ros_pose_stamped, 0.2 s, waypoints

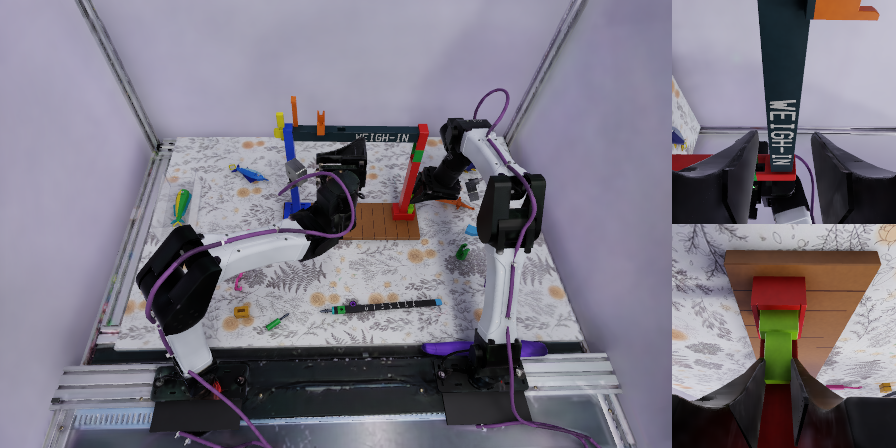R 442 -213 93, -1 24 -97, -100 2 1, 20. L 396 -37 317, 100 -3 1, -1 2 100, 41. Camera -199 42 899, 57 -4 -82, -3 -100 2
right_pose: {position: {x: 0.4418, y: -0.2130, z: 0.0926}, orientation: {x: -0.693, y: 0.710, z: 0.090, w: 0.084}}
right_gripper: {position: 0.0197}
left_pose: {position: {x: 0.3959, y: -0.0365, z: 0.3166}, orientation: {x: 0.503, y: 0.494, z: 0.489, w: 0.514}}
left_gripper: {position: 0.0408}

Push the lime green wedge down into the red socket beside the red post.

right_pose: {position: {x: 0.4418, y: -0.2130, z: 0.0817}, orientation: {x: -0.694, y: 0.710, z: 0.089, w: 0.086}}
right_gripper: {position: 0.0000}
left_gripper: {position: 0.0410}
